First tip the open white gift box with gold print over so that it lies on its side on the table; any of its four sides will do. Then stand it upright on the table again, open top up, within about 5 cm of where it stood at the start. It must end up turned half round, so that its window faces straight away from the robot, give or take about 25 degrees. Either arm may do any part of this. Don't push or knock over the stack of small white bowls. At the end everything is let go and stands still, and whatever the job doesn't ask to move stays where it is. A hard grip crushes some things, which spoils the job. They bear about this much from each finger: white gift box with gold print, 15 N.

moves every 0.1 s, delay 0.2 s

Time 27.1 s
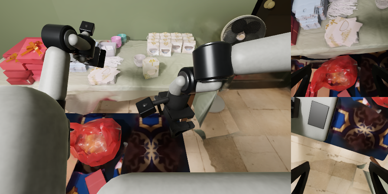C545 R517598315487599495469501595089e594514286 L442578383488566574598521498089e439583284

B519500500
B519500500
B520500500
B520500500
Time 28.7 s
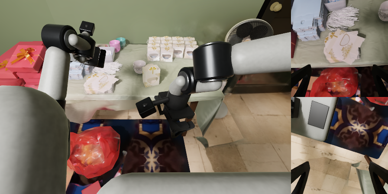C545 R517598315487599495469501595089e594514286 L442578383488566574598521498089e439583284

B520500500
B520500500
B520500500
B519500500
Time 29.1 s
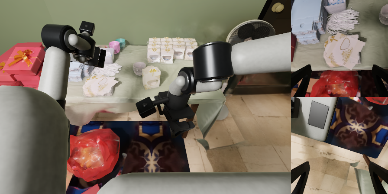C545 R517598315487599495469501595089e594514286 L442578383488566574598521498089e439583284

B519500500
B519500500
B520500500
B520500500
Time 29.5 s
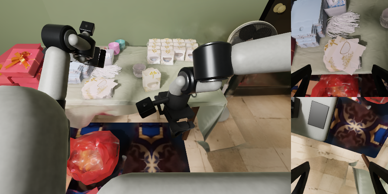C545 R517598315487599495469501595089e594514286 L442578383488566574598521498089e439583284

B520500500
B520500500
B520500500
B520500500
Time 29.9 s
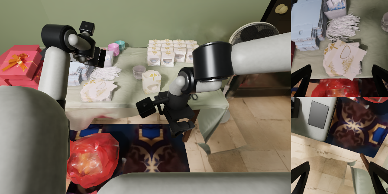C545 R517598315487599495469501595089e594514286 L442578383488566574598521498089e439583284

B520500500
B519500500
B519500500
B519500500
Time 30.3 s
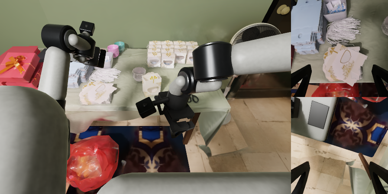C545 R517598315487599495469501595089e594514286 L442578383488566574598521498089e439583284

B520500500
B520500500
B520500500
B520500500
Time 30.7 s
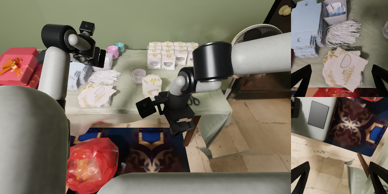C545 R517598315487599495469501595089e594514286 L442578383488566574598521498089e439583284

B520500499
B520500500
B520500500
B519500500
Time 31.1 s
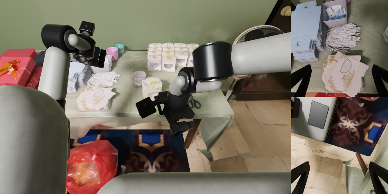C545 R517598315487599495469501595089e594514286 L442578383488566574598521498089e439583284

B519500500
B519500500
B520500500
B520500500
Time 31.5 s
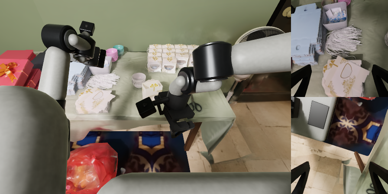C545 R517598315487599495469501595089e594514286 L442578383488566574598521498089e439583284

B520500500
B520500500
B520500500
B520500500
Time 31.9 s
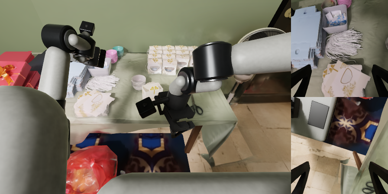C545 R517598315487599495469501595089e594514286 L442578383488566574598521498089e439583284

B520500500
B519500500
B519500500
B519500500
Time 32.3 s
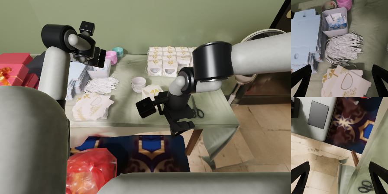C545 R517598315487599495469501595089e594514286 L442578383487566574598521498089e439583284

B520500500
B520500500
B520500500
B520500500
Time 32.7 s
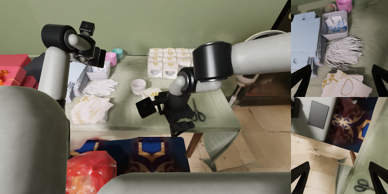C545 R517598315487599495469501595089e594514286 L442578383487566574598521498089e439583284

B520500500
B520500500
B520500500
B519500500
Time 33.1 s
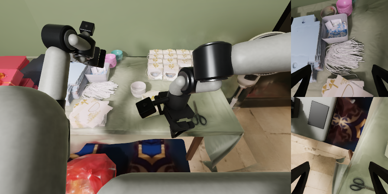C545 R517598315487599495469501595089e594514286 L442578383487566574598521498089e439583284

B519500500
B519500500
B520500500
B520500500
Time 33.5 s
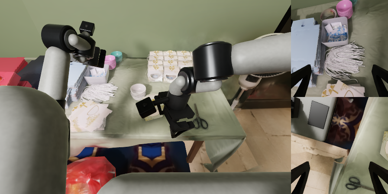C545 R517598315487599495469501595089e594514286 L442578383487566574598521498089e439583284

B520500500
B520500500
B520500500
B520500500
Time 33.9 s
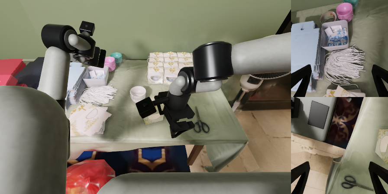C545 R517598315487599495469501595089e594514286 L442578383487566574598521498089e439583284

B520500500
B519500500
B519500500
B519500500
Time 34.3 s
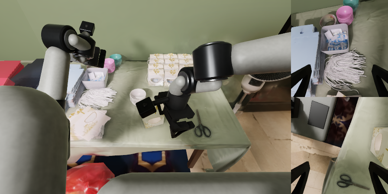C545 R517598315487599495469501595089e594514286 L442578383487566574598521498089e439583284

B520500500
B520500500
B520500500
B520500500
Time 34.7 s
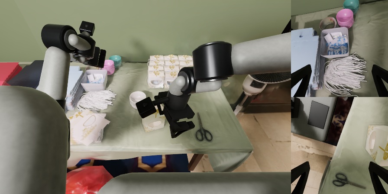C545 R517598315487599495469501595089e594514286 L442578383487566574598521498089e439583284

B520500500
B520500500
B520500500
B519500500
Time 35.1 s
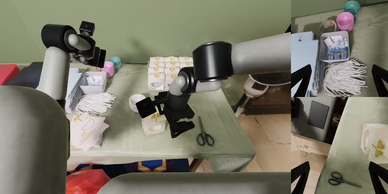C545 R517598315487599495469501595089e594514286 L442578383487566574598521498089e439583284

B519500500
B519500500
B520500500
B520500500
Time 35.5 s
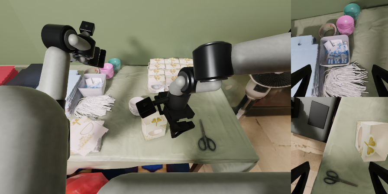C545 R517598315487599495469501595089e594514286 L442578383487566574598521498089e439583284

B520500500
B520500500
B520500500
B520500500
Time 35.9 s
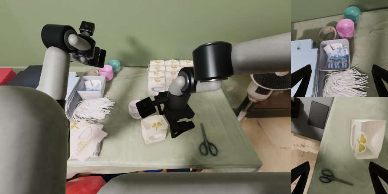C545 R517598315487599495469501595089e594514286 L442578383487566574598521498089e439583284

B520500500
B519500500
B519500500
B519500500
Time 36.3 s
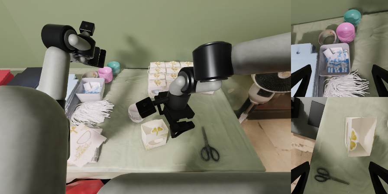C545 R517598315487599495469501595089e594514286 L442578383487566574598521498089e439583284

B520500500
B520500500
B520500500
B520500500
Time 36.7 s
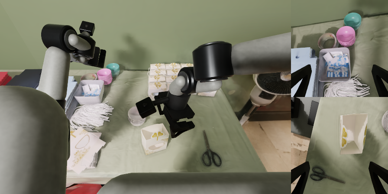C545 R517598315487599495469501595089e594514286 L442578383487566574598521498089e439583284

B520500500
B515500500
B510500500
B505500500
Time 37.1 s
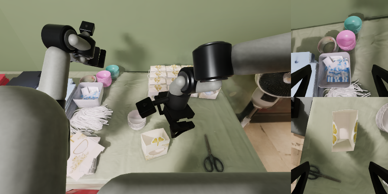C545 R517598315487599495469501595089e594514286 L442578383487566574598521498089e439583284

hold
hold
hold
R493508498503500493500
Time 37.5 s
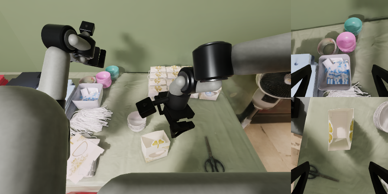C545 R517598315487599495469501595089e592514287 L442578383487566574598521498089e439583284

R487517497505500486500
R480526493505498485500
R481530494504498487500
R487529493502499489500
R488526494503499490500
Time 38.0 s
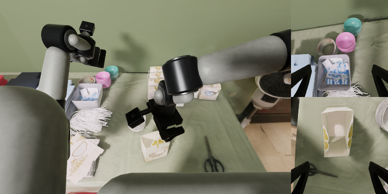C545 R512607315507600503470500595089e579519298 L442578383487566574598521498089e439583284

R488522497504499491500
R489520496502499492500e466512510
R491515497502499494500e471506506
R495510497502500495500
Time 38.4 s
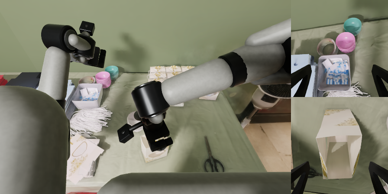C545 R508616314518598506470500595089e567527304 L442578383487566574598521498089e439583284

R496508498501500496484
R498508497500500496484
R499508497500500496492
R498507497501500497500
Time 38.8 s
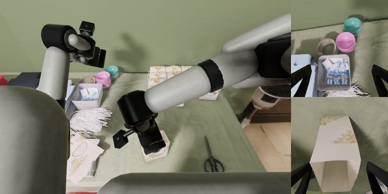C545 R506620314525596509469499595072e558530306 L442578383487566574598521498089e439583284

R498507497501500497500e484497500
R498507498501500497500e482494500
R497504499
R497500502
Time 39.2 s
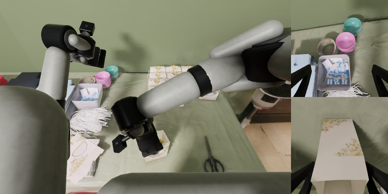C545 R506624312529595509470501595072e554532306 L442578383487566574598521498089e439583284

hold
hold
hold
R499500499500500499495
R500499500500500499495
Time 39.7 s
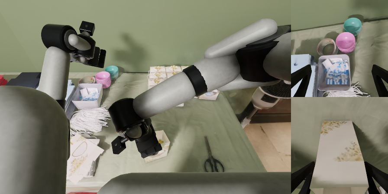C545 R505624312529595510469500595072e551531306 L442578383487566574598521498089e439583284

R500499499500500499495
R502499500500500499495
R501500499500500500495
R501499500500500500495
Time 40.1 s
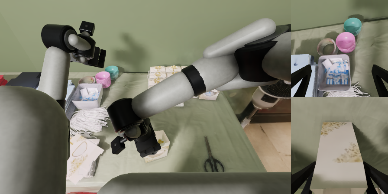C545 R504624312529595510469500595066e551531306 L442578383487566574598521498089e439583284

R500499500500500500495
R500499500500500500495
R500499500500500500495
R500499500500500500495
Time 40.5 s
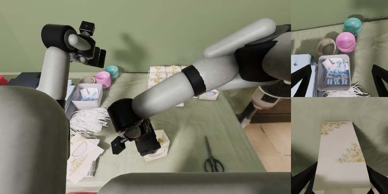C545 R505624312530595510469500595058e551531306 L442578383487566574598521498089e439583284

R500500500500500500495
R500500500500500500495
R500499500500500500495
R500499500500500500495
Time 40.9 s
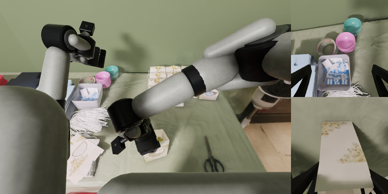C545 R505624312530595510469500595053e551531306 L442578383487566574598521498089e439583284

R501493500499500504508
R502486500498501508500
R504483503497502514500
R505484505496502518500e544474489
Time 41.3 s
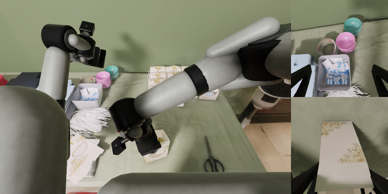C545 R505622311525596508469500595053e556528305 L442578383487566574598521498089e439583284

R509487505496502519500e547475485
R510486507497502518500
R510489504496502518500
R509491505496502519500
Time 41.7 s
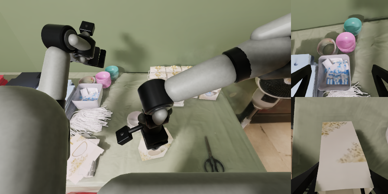C545 R506617311498600501470499596053e573522300 L442578383487566574598521498089e439583284

R509493503495502519500
R510496502495502518500
R510499500494501518500
R509500499494501518500
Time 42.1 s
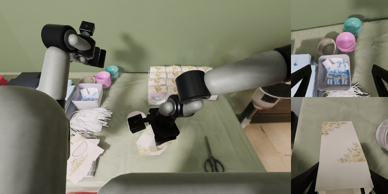C545 R508614314474597497473496596053e587519293 L442578383487566574598521498089e439583284

R510503500494502518500
R510505500495502518500
R511508501495502518500
R509508501494501518500
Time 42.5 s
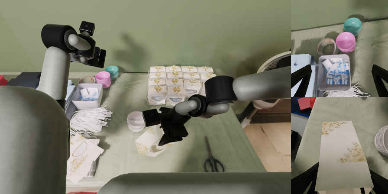C545 R509614313449585489474496597053e599522284 L442578383487566574598521498089e439583284

R509510501494501518500
R509510502495501519500e514528490
R509514499495501519500e511532492
R509517498494501518500
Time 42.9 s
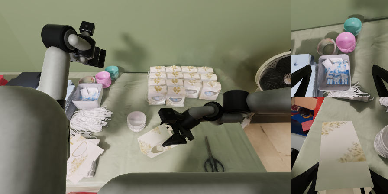C545 R512616314425564484476497597053e606532279 L442578383487566574598521498089e439583284

R508517496494501516500
R505513498495501515500
R503509499496501513500
R500508498497500509500
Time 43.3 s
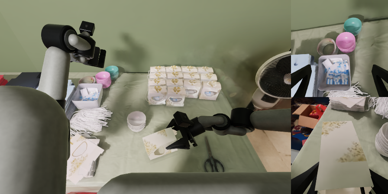C545 R516623314412544482479498598053e608543277 L442578383487566574598521498089e439583284

R499506499498500506500
R499504500498500506500
R500504501499500506500
R500505500499499503500
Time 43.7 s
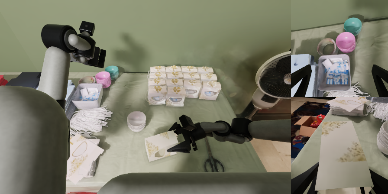C545 R517625314408536481480499598053e607549277 L442578383487566574598521498089e439583284

R499504499
R498500501
hold
hold
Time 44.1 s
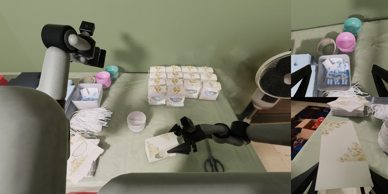C545 R517628314407533481479500598053e607553278 L442578383487566574598521498089e439583284

hold
hold
hold
hold
R500499500500500500522
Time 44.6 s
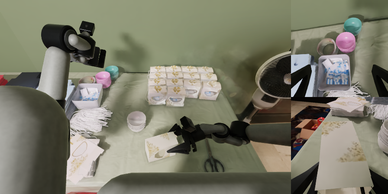C545 R517628314407532480479499598053e607553278 L442578383487566574598521498089e439583284

R500499500500500500522
R500499500500500500514
hold
hold
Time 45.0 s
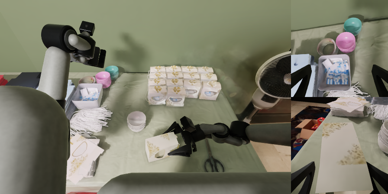C545 R517628314407532480479499598074e607553278 L442578383487566574598521498089e439583284

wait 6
R500499500500500500495
R500499500500500500495
R500499500500501500495
R500500500500500500495
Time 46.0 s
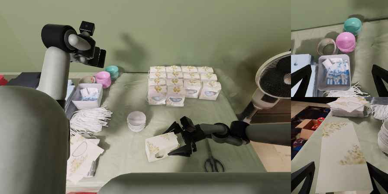C545 R517628314407532480479499598070e607553278 L442578383487566574598521498089e439583284

R500500500500500500495
R500499500500500500495
R500499500500500500495
R500500500500500500495
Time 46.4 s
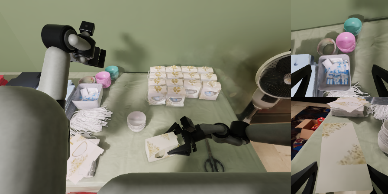C545 R517628314407532480479499598064e607553278 L442578383487566574598521498089e439583284

R500500500500500500495
R500499500500500500495
R500499500500500500495
R500500500500500500495
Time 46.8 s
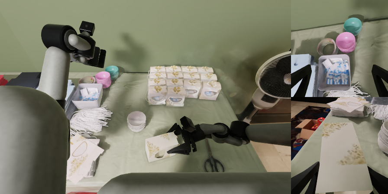C545 R517628314407532480479499598056e607553278 L442578383487566574598521498089e439583284

R500499500500500500495
R500499500500500500495
R500499500500500500495
R500499500500500500508
